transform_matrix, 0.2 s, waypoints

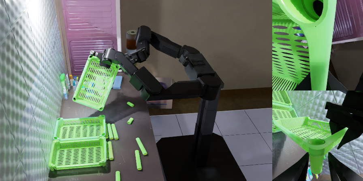R 630 -37 339, 94 22 -25, 32 -40 86, 37. L 704 -51 367, 19 -74 -64, -39 -66 64, 12. Base. Camera 728 1523 1223, -12 -82 -56, -99 14 0
right matrix: -0.086 0.323 0.942 0.630 0.890 -0.399 0.218 -0.037 0.447 0.858 -0.254 0.339; gripper: 0.037
left matrix: 0.899 -0.394 0.190 0.704 -0.132 -0.659 -0.741 -0.051 0.417 0.641 -0.644 0.367; gripper: 0.012
base: 0.000 0.000 0.000

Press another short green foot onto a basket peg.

right matrix: -0.074 0.328 0.942 0.630 0.898 -0.389 0.206 -0.039 0.434 0.861 -0.265 0.335; gripper: 0.041
left matrix: 0.897 -0.398 0.194 0.703 -0.132 -0.660 -0.739 -0.054 0.422 0.637 -0.645 0.364; gripper: 0.000
